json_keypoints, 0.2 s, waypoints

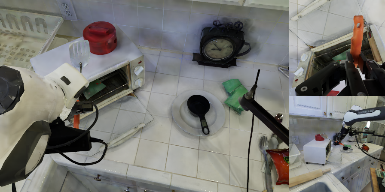R 521 -16 254, 41 -13 -90, 27 96 -2, 15. Camera 158 -102 792, 53 -17 -83, -33 -94 -2
{"arm": {"points": [471.9, -0.1, 361.7, 516.5, -33.1, 253.9, 525.9, 0.8, 253.2]}}

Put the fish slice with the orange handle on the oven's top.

{"arm": {"points": [503.9, 34.1, 368.4, 549.7, 12.6, 259.1, 554.3, 32.1, 259.1]}}
